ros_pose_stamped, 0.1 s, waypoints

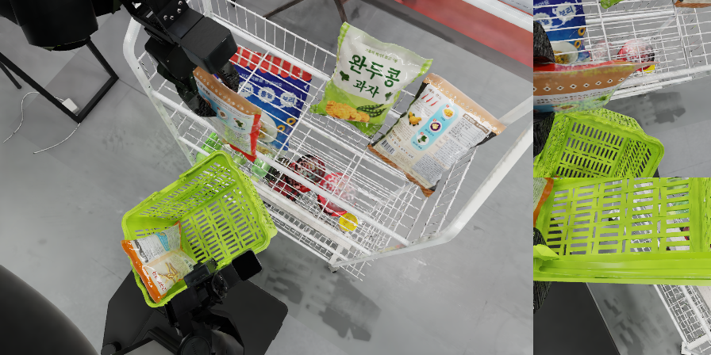R 145 -47 -132, 21 12 -97, -44 -88 -20, 7. L 404 58 203, 6 -34 -94, -97 22 -14, 40. Camera 191 -163 749, 24 15 -96, 52 -85 0
right_pose: {position: {x: 0.1449, y: -0.0469, z: -0.1317}, orientation: {x: -0.965, y: 0.233, z: -0.091, w: 0.083}}
right_gripper: {position: 0.0068}
left_pose: {position: {x: 0.4045, y: 0.0577, z: 0.2027}, orientation: {x: 0.607, y: -0.775, z: 0.153, w: 0.083}}
left_gripper: {position: 0.0401}

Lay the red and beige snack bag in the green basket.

right_pose: {position: {x: 0.1451, y: -0.0469, z: -0.1315}, orientation: {x: -0.965, y: 0.234, z: -0.090, w: 0.083}}
right_gripper: {position: 0.0000}
left_pose: {position: {x: 0.3135, y: 0.0724, z: 0.1927}, orientation: {x: 0.522, y: -0.813, z: 0.254, w: 0.044}}
left_gripper: {position: 0.0343}
